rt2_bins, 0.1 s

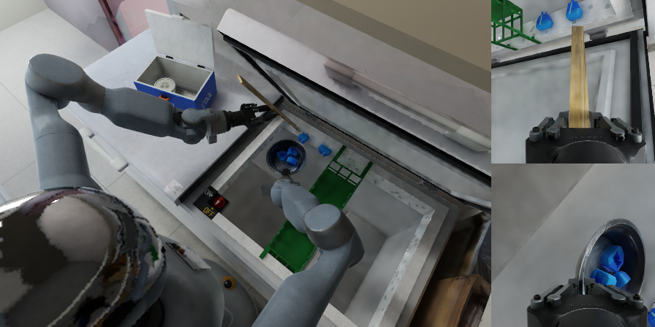R 647 64 -193, 62 27 -74, 48 62 62, 9. L 633 176 167, 88 -45 -19, 46 88 6, 30. Camera 117 -136 883, 36 31 -88, 65 -76 0

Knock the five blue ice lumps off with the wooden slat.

0 130 128 129 128 128 128 250 129 129 127 125 129 132 255
